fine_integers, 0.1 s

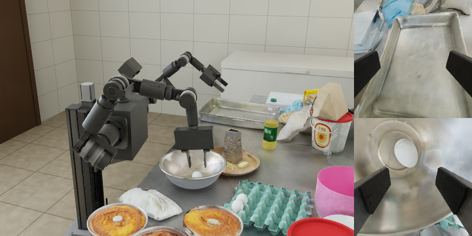R 485 -277 99, 13 -1 -99, 99 -3 13, 58. L 526 614 193, 78 -2 -62, -14 -98 -15, 86. Base. Head 0 44. Camera 660 -1647 806, -18 92 -34, 98 19 0
48485,-27692,9882,21830,21204,1283,5841,52557,61431,19325,-27455,2986,-13282,8600,0,0,0,-1,7680

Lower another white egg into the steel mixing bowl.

48502,-27677,11057,21833,21224,1307,5872,52555,61433,19323,-27461,2970,-13280,8600,-3,4,-2,0,7659
